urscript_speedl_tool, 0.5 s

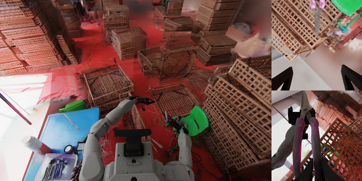R 311 1122 679, -77 -30 56, 17 76 63, 12. L 165 986 794, 100 8 -6, -1 69 72, 75. Camera 1486, -1 72 69, 100 1 0

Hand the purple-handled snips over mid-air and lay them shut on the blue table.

speedl(in_tool([0.015, -0.041, 0.184, 0.27, 0.23, 0.14]), a=5) # right
rq_move(255) # right
speedl(in_tool([0.036, -0.023, -0.004, -0.02, 0.16, 0.15]), a=5) # left
rq_move(45) # left
